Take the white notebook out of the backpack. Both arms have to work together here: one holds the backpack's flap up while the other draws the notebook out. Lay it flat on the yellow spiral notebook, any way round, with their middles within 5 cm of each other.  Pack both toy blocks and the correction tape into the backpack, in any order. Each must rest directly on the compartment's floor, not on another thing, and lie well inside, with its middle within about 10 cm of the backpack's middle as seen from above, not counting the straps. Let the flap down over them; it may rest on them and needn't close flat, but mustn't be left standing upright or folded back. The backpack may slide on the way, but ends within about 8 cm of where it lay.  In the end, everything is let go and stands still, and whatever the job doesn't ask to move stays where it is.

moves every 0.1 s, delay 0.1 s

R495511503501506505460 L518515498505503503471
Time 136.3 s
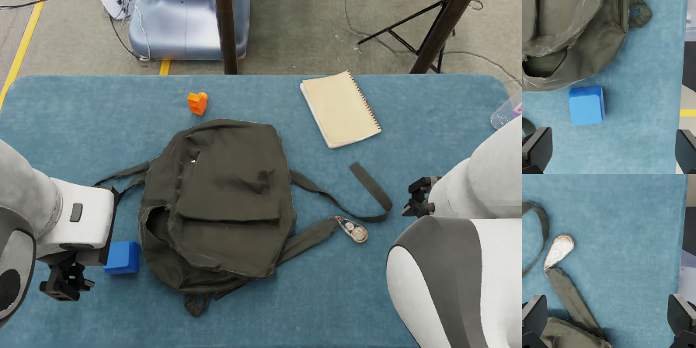C566 R558640283500600499500499400083e561555165 L436643280499600496500496400083e435556163

R490523506503512511460 L537529495509506505471
R485534509504518515460 L554543491513508508475
R485543509504521517463 L563551485515509508485
R484546508504522518471 L564553483516508508494
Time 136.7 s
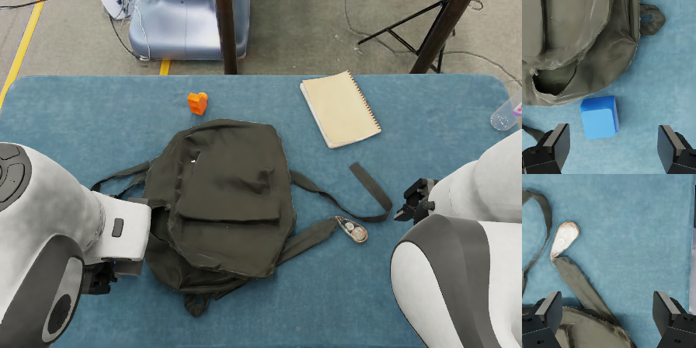C566 R554647286485599504485502401051e562555167 L451654280491599509490508401056e435557162

R484546508504522518480 L561552484516508507500
R483545509504522518489 L558551485516508507500
R482544509504522518500 L558551487516508507500
R481543509503522518500 L559553488515508507500
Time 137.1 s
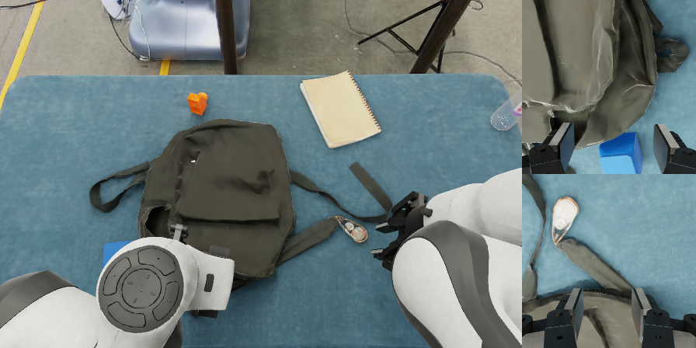C566 R550658288470595513466502406036e564553171 L467666277484595526481522404056e438557162

R482543509503521518500 L560554489514508508500
R483544509503521517500 L561555490513508508500
R484545509503520517500 L561556491512508508500
R486546508503520516500 L545541495507505504500
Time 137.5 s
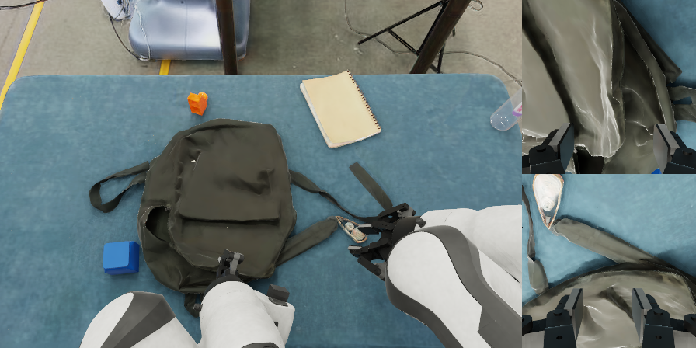C566 R544668291455586525445496416036e570551179 L484680275478587544468536412056e450555168

R487547508503519515500 L530526498502503501500e535499526
R494536505501513508500 L515513501
R499525503499507502500e496495536 L505506503
R503512505499503499500e492496522 L501504502
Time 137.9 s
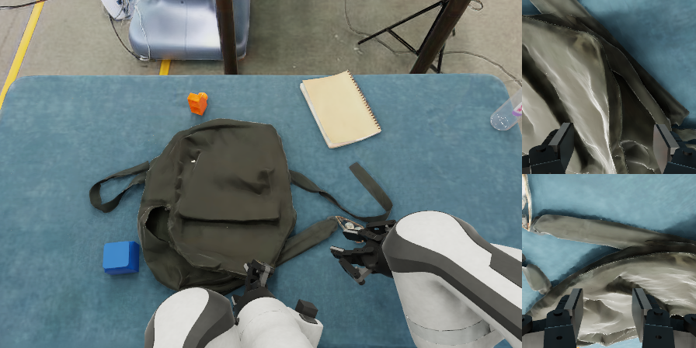C566 R539679291448578534434488426036e575549191 L492685274478585547464538414056e460556173

R503505507 L500504501
R503503506 L500504500
R502503504 L501504500
R502504502 L501503499
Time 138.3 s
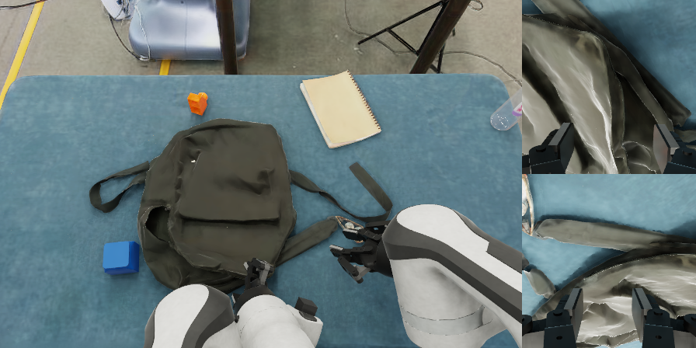C566 R540679293448578535433489427036e574549194 L492686275478586546465537414056e460555175

R501504500 L501502499
R501503500
hold
hold
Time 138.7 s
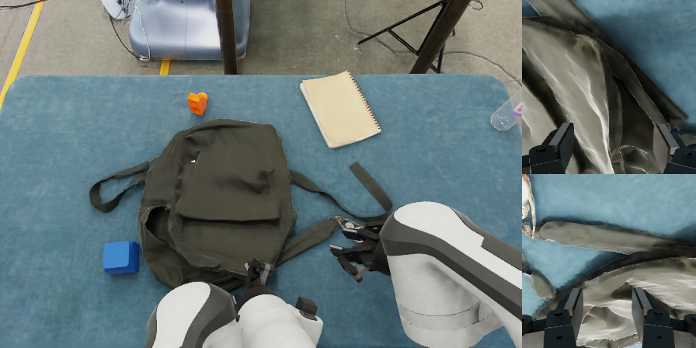C566 R540680293449579534433489426036e573548195 L492686274478586546465537414056e460555176

hold
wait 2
L498507505
L496513508
L495517510
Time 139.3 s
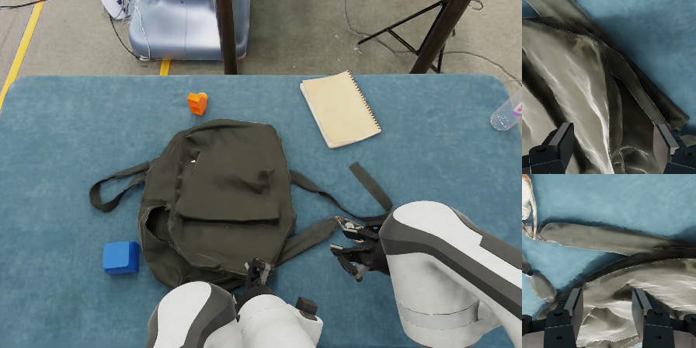C566 R540680293449579534433489427036e573548196 L492688275478586547465538414056e462555177

L496513507
L498511506
L500510505
L500510505
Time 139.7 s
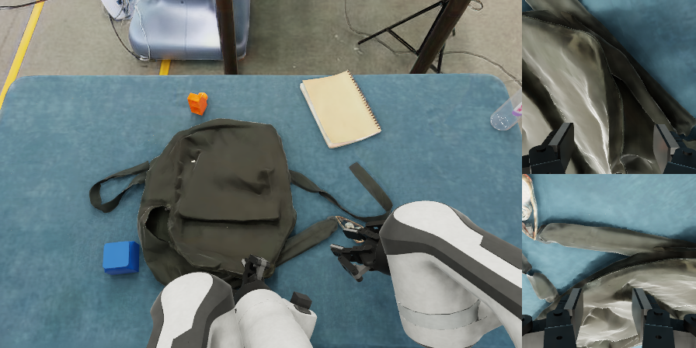C566 R540680293450579534433489427036e573548196 L490691277478586546465537414056e467556181

L499509505
L498509505
L498509505
L498508504
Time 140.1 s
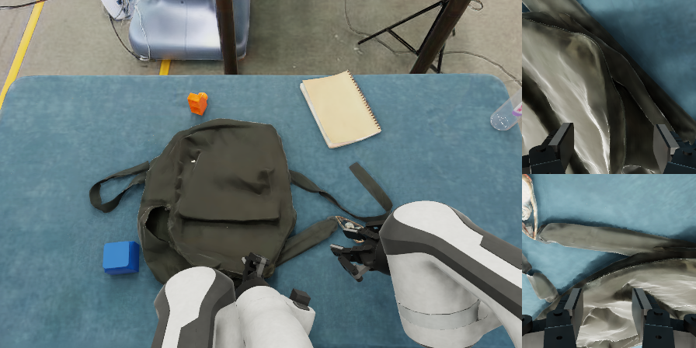C566 R540680293449579534433489427036e573548196 L490694279478586546465537414056e471557183

L498505503
L498502502
L498501501
hold
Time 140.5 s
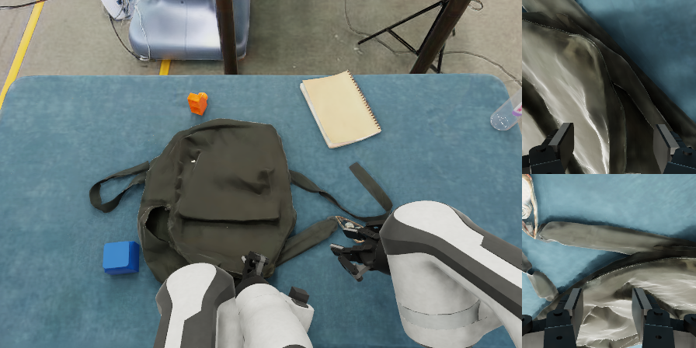C566 R540680293449579535433489427036e573548196 L490695279478586546465537414056e472558185

hold
hold
hold
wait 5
L499499500501499500460
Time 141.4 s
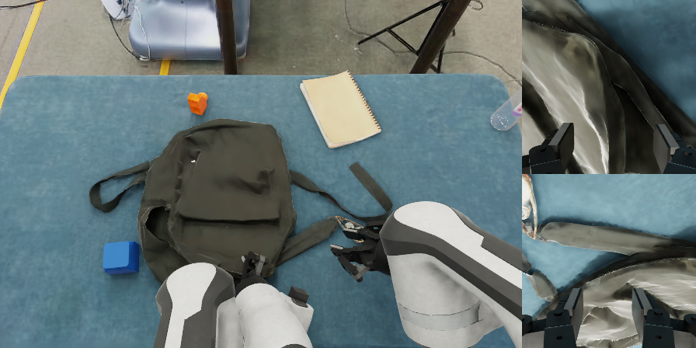C566 R540680293449579534433489427036e573548195 L490696279478586546465537414056e472558185

L499499500501499500460
L499499500501500501460
L500500500500500501460
L500500499500500500467
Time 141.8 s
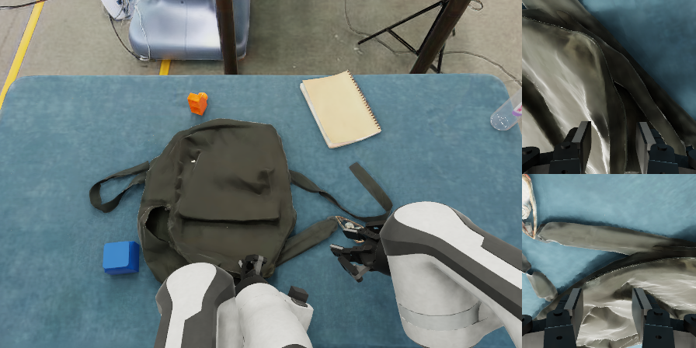C566 R540680293449579535433489427036e573548195 L490695280478586546465538414023e473558185

L500501498500500500477
L500501498500500501481
L500501498500501501481
L500501498499501501481
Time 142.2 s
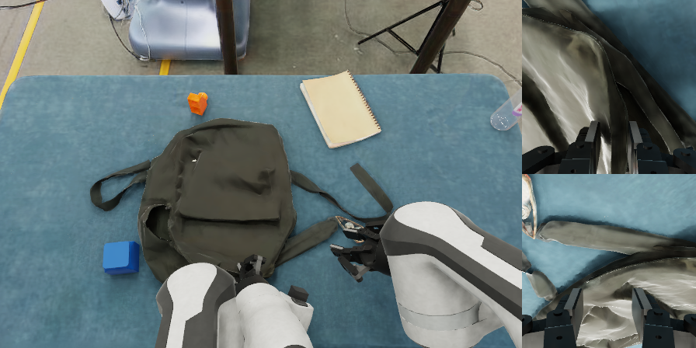C566 R540680293449579535433489427036e573548195 L490695280478586547466538414019e473558184

hold
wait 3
L500486502500500502490
L499472506501499503490
L500459510501498503490
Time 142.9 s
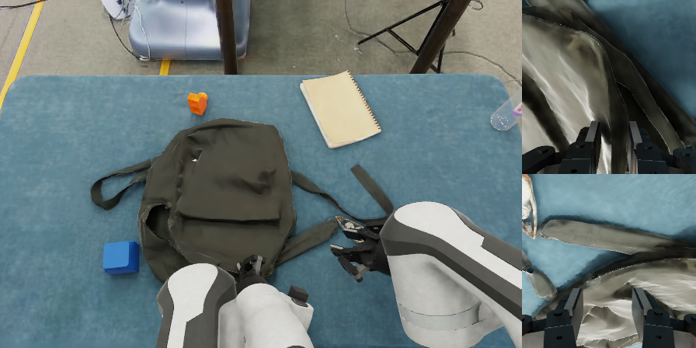C566 R540680293449579535433489427036e573548195 L489693280476585547465538414017e471557183

L502452514501497503483
L503451519496497501484
L503452524492497500484
L503454528486497499490
